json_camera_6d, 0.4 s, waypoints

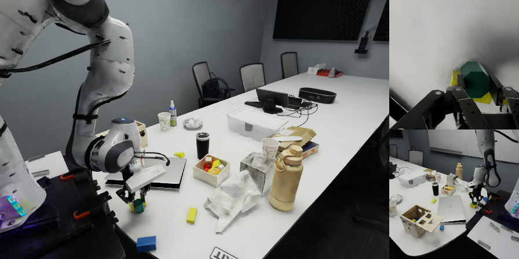R -217 279 780, 1 90 44, -71 32 -62, 36. Camera 639, -1 -90 -44
{"arm": {"position": [-0.217, 0.279, 0.780], "rotation": [0.701, 0.308, -0.643, -0.713, 0.318, -0.625], "gripper": 0.036}}

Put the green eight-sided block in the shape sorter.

{"arm": {"position": [-0.219, 0.247, 0.766], "rotation": [0.701, 0.308, -0.643, -0.713, 0.318, -0.625], "gripper": 0.000}}
